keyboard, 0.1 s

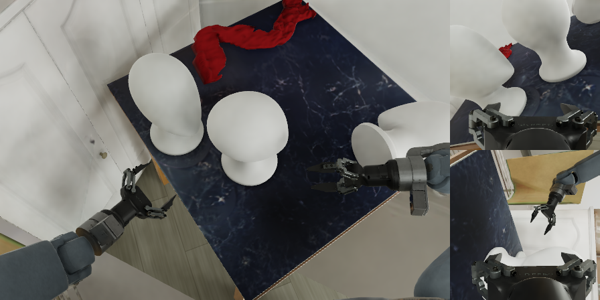R 200 784 342, -96 29 7, -28 -96 2, 102. L -156 841 369, 52 39 76, 59 48 -65, 103. Camera 938, 0 88 47, 100 0 0

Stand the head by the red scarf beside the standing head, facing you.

R> d17 r9 w6 i6 q6 l5
